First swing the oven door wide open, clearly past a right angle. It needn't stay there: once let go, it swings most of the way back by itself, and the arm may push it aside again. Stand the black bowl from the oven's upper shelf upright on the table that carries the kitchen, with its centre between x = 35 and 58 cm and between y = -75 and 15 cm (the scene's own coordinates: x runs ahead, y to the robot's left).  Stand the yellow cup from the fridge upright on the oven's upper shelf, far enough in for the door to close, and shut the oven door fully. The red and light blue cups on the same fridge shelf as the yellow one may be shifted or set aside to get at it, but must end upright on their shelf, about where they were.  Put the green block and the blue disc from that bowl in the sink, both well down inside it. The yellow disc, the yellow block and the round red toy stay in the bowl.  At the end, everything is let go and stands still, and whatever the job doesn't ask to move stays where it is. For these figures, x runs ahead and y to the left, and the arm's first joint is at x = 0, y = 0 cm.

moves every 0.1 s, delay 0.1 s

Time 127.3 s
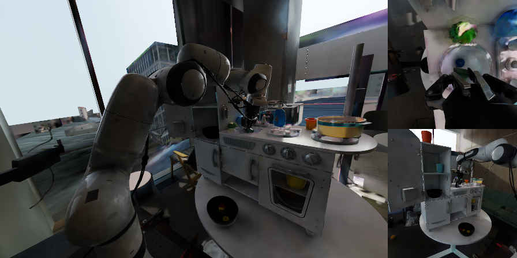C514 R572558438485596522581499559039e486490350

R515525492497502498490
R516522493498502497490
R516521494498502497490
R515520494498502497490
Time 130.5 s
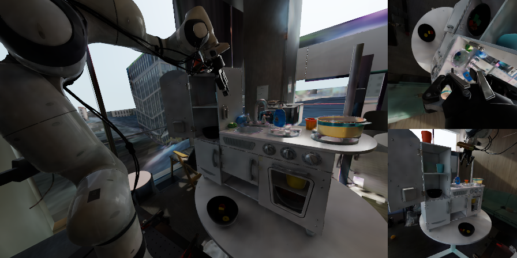C514 R539497419541589522524467591052e430469322

R471444519497479479500
R471442520497479480500
R471441520497480480500
R472439521497480480500
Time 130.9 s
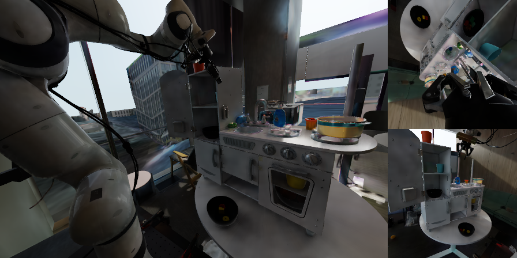C514 R532481425554579529499466594052e424469319

R472437522497480479500
R472437523497479479500
R472437526496479479500
R471437530496480479500
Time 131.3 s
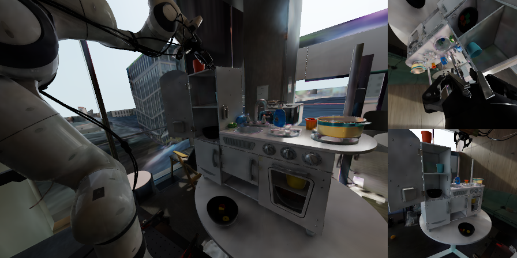C514 R526464431564567538475471592052e421470317

R471439540496480480500
R471441550497481481500e518496513
R476451554497484484500
R481460555497486488500
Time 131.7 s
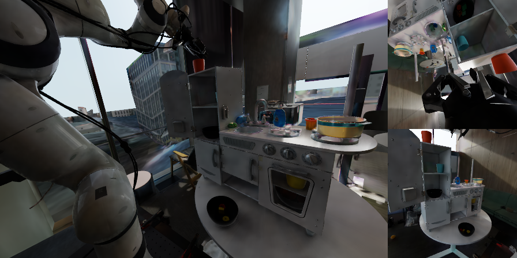C514 R517448441569555547455481587052e422470318

R486467554498488490500
R491474542498491493500
R491475541499492494500
R489474543499492494500
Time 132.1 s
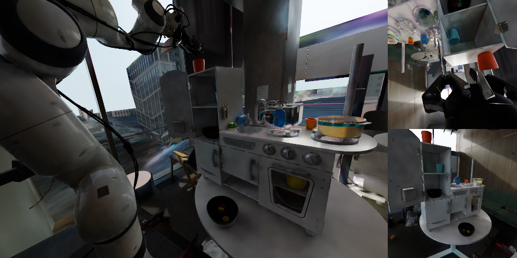C514 R514443454570550552447487584052e428469323

R487473545499491494500
R489476539499492495500
R492478535499493496500
R494479530499495497500
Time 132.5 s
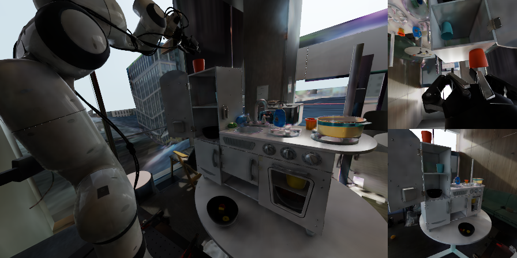C514 R512438465569545556441492580052e434469329

R493481526499495497500
R493483522499496498500
R494485518499497499500
R494487514
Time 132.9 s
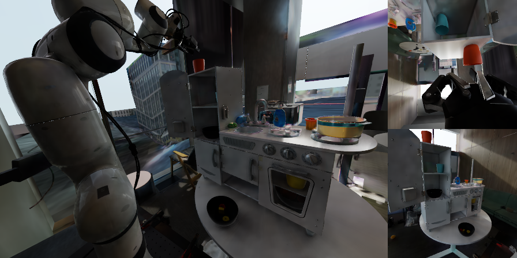C514 R511435472569542558437495578052e438469334

R494488512500498501500
R494489510500498501500
R494489509
R494490509499498501500
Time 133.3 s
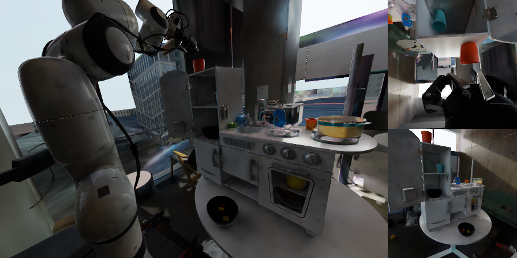C514 R510433475569541560436496577052e441470337

R494491507
R496492504
R497493501
R497494500
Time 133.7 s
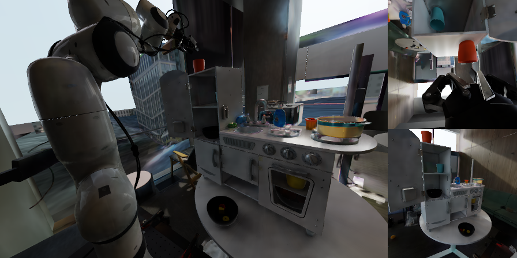C514 R510433477568541560435496576052e442470339

R496494499
R496495499
R496495499
R498497499
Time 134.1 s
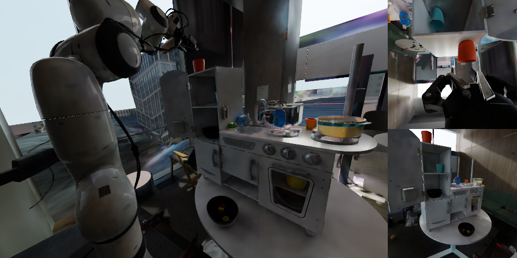C514 R509431477568542560435496576052e443470340

hold
hold
hold
hold
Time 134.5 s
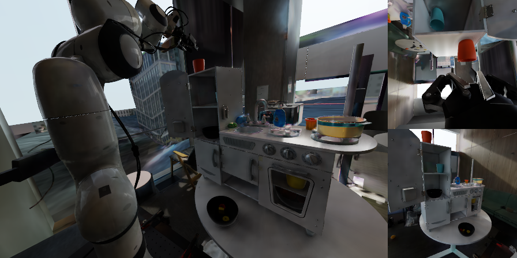C514 R509431477568542560435496576052e443470340

hold
hold
hold
R508504507500500500474
R517509515500500500474
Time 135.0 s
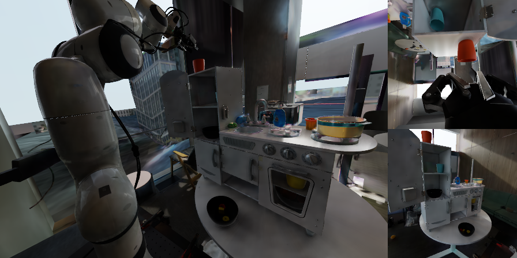C514 R509431477568543560435496576048e444471341

R525512522501500500477
R529512525501500500486
R524508523
R519507520
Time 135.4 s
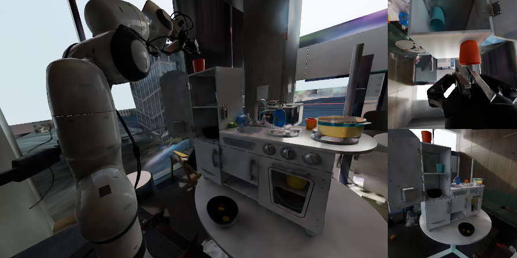C514 R516436482567545559435497576025e448472344

R513506516503499498500
R510505513503500498500
R507503509502500498500
R506503507
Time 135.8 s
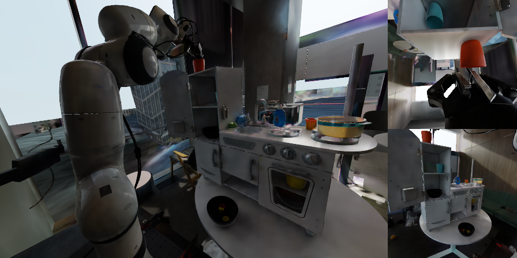C514 R519439485566545560435496575025e451473347

R505502506502501498500
R506503506503501498500
R506504507503501498500
R506506507503501498500
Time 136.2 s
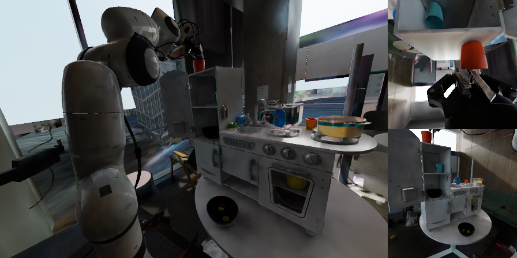C514 R520441487566545560434497575025e452474348

R506505506503501498500
R505504504503501498500
R504502502502502498500
R503501500502502498500
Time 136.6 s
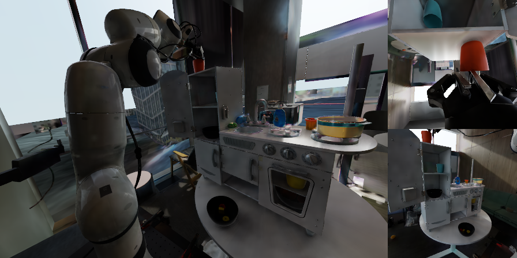C514 R521442488566544561434496575025e453474349

R503500499502502498500
R502500499502502499500
R502501499
R502501499
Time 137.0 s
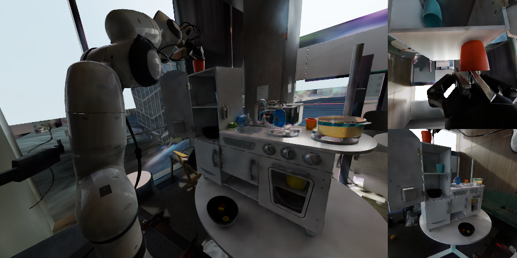C514 R521442489567543561434496575025e453474349

R501501498
R501500497
R501500497
R500500497
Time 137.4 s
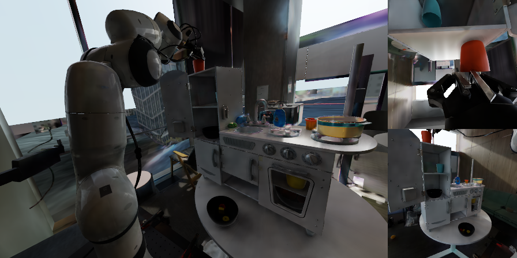C514 R522442489567543561435496576025e453474348

R499499497
R499499498
hold
hold
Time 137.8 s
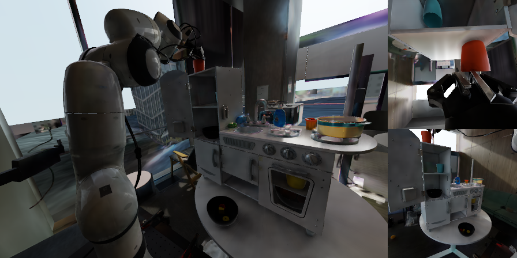C514 R522442488568542560435496576025e452474348

hold
hold
R500501500500500500474
R500501500500500500474
